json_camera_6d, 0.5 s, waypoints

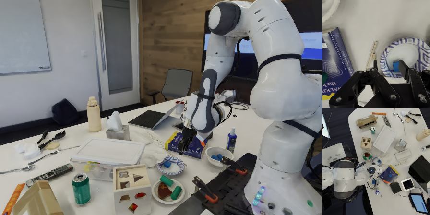R 120 236 1000, -16 89 44, -57 28 -77, 48. Camera 661, 2 -94 -34
{"arm": {"position": [0.120, 0.236, 1.000], "rotation": [0.803, 0.372, -0.466, -0.575, 0.278, -0.770], "gripper": 0.048}}

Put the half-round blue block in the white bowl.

{"arm": {"position": [0.062, 0.254, 0.999], "rotation": [0.883, 0.365, -0.295, -0.408, 0.285, -0.867], "gripper": 0.048}}
